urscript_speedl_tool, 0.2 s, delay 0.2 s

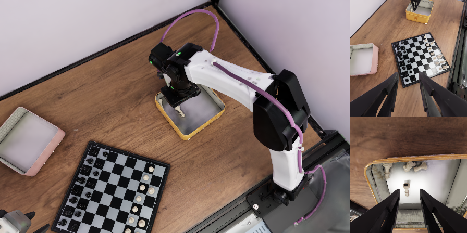R 22 692 314, -2 100 4, 83 0 55, 38. L -294 544 -51, 38 74 55, 82 0 -57, 38. Camera 750, 1 94 34, 100 -2 0

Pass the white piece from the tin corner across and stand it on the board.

speedl(in_tool([-0.012, -0.020, 0.039, 0.00, -0.01, -0.16]), a=5) # right
rq_move(161) # right
speedl(in_tool([0.000, 0.000, 0.000, 0.00, 0.00, 0.00]), a=5) # left
rq_move(138) # left
